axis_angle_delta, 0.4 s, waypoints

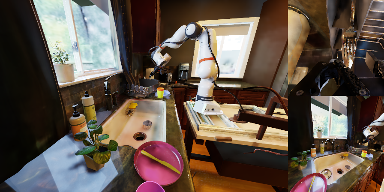R 523 -422 205, 61 -35 -72, 37 92 -13, 48. Camera 309 934 377, 21 -93 -31, -97 -22 0

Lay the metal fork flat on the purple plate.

position: 2.0 -1.6 -2.3; rotation: -0.79 0.60 -0.10 0.7; gripper: 4.8
